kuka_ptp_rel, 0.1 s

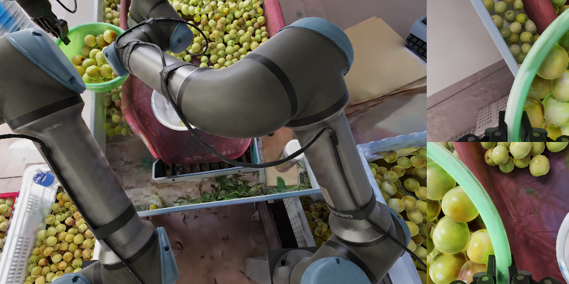R joints -53 -139 -66 -49 109 53, 693 225 213, 2 40 -92, -23 -89 -39, 13. L joints -65 -142 -47 -86 87 51, 783 456 247, -5 -10 -99, -44 -89 11, 15. Camera 79 -21 915, 40 -2 -92, -6 -100 0

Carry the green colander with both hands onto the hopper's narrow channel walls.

R: PTP_REL {A1 -0.04, A2 -0.73, A3 0.12, A4 0.63, A5 0.01, A6 -0.02}
R: GRIP(0.0)
L: PTP_REL {A1 -0.02, A2 -0.46, A3 -0.23, A4 0.77, A5 0.03, A6 -0.02}
L: GRIP(0.1)
